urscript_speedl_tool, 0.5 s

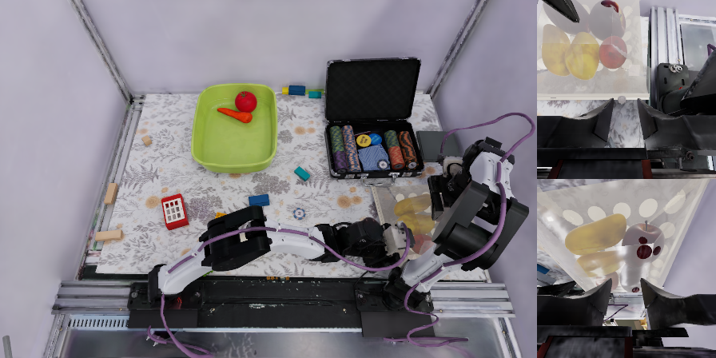R 476 860 389, 1 100 8, 100 -1 -1, 59. L 314 903 286, 88 47 5, 8 -4 -100, 49. Camera 950, -2 86 51, 100 2 0

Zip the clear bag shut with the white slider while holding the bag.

speedl(in_tool([0.001, 0.000, 0.000, 0.01, 0.00, 0.00]), a=5) # right
rq_move(87) # right
speedl(in_tool([0.004, -0.013, -0.002, 0.02, 0.00, 0.00]), a=5) # left
rq_move(231) # left
